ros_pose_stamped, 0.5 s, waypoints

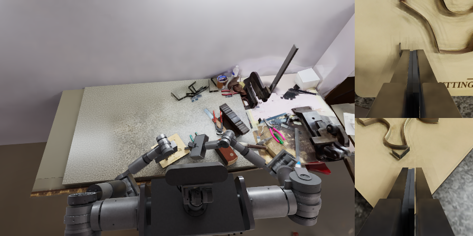R 417 -22 37, 24 68 -70, 94 -34 -1, 0. L 359 112 36, 0 -2 -100, 46 -89 2, 0. Camera -95 45 1246, 53 -2 -85, -7 -100 -2
right_pose: {position: {x: 0.4168, y: -0.0222, z: 0.0367}, orientation: {x: -0.756, y: -0.526, z: -0.318, w: 0.226}}
right_gripper: {position: 0.0000}
left_pose: {position: {x: 0.3588, y: 0.1119, z: 0.0364}, orientation: {x: 0.971, y: 0.238, z: 0.001, w: 0.008}}
left_gripper: {position: 0.0000}

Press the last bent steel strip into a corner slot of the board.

right_pose: {position: {x: 0.4167, y: -0.0225, z: 0.0367}, orientation: {x: -0.756, y: -0.526, z: -0.317, w: 0.225}}
left_pose: {position: {x: 0.3927, y: 0.1569, z: 0.0788}, orientation: {x: 0.972, y: 0.237, z: 0.001, w: 0.006}}
left_gripper: {position: 0.0353}
